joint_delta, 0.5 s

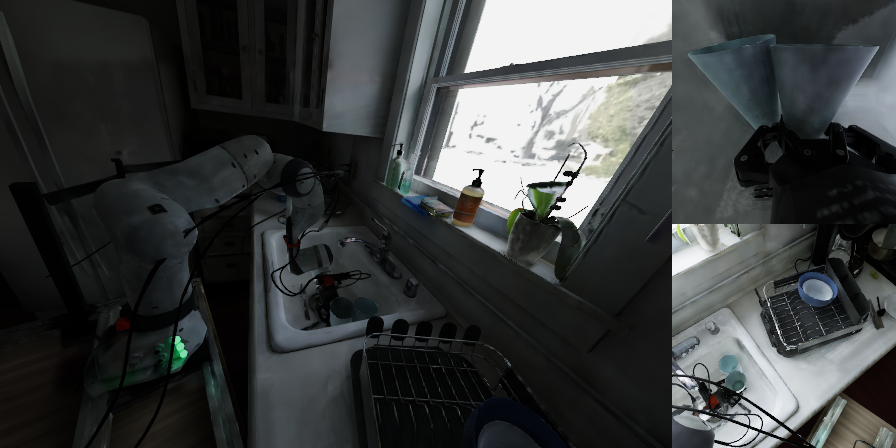R joints 17 67 -4 -98 -56 108 -13, 465 -107 -165, -21 -90 -38, -97 24 -4, 62. Camera 46 -508 528, 58 69 -43, 80 -59 12

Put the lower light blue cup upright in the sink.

R497500501500497502496465
